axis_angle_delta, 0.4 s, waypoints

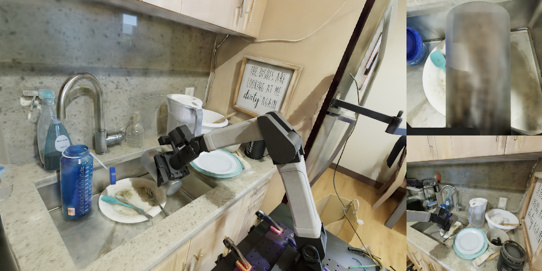R 506 92 3, 61 10 -78, -1 -99 -14, 69. Camera 25 521 502, 58 -71 -40, -71 -68 17

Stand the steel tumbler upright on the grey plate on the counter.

position: -1.2 -4.4 8.9; rotation: -0.18 -0.95 -0.26 20.5; gripper: 2.8
